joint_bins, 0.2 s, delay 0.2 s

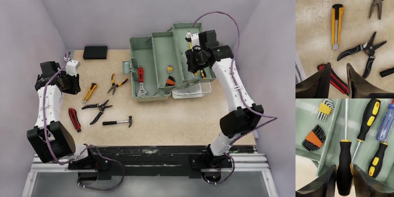R joints 14 98 106 -60 -4 -8, 400 -210 272, 57 21 -79, 37 -93 2, 26. L joints 20 81 69 -42 22 28, 337 377 184, 61 -17 -77, -27 -96 0, 28. Camera -161 15 972, 48 -1 -88, -1 -100 0

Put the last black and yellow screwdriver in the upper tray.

128 128 127 128 128 128 0 128 128 128 128 128 128 77
